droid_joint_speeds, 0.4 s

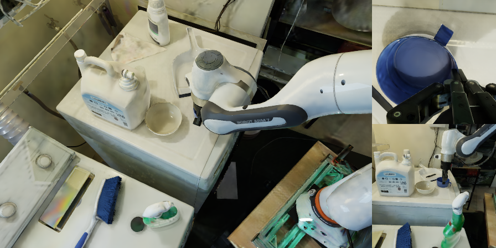R joints -11 0 26 -131 -4 134 -9, 508 126 177, 4 -4 -100, -45 89 -5, 3. Camera 222 453 969, 35 -30 -89, -65 -76 0

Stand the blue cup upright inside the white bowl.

[0.00, -0.20, 0.00, 0.19, 0.13, -0.36, -0.09, 1.00]
